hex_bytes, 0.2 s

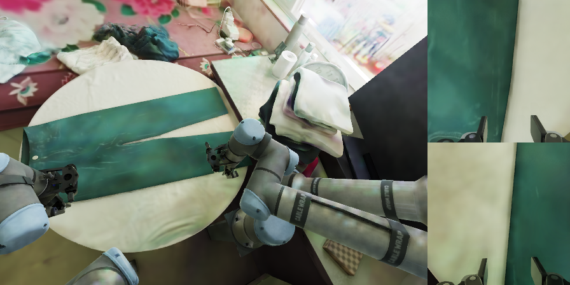R 179 684 252, 0 100 0, -36 0 93, 50. L -359 684 107, 0 100 0, 35 0 -94, 50. Camera 749, 18 86 47, 98 -20 0

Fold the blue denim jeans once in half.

7FE8318E98008008006E68037E68E08008008006E6
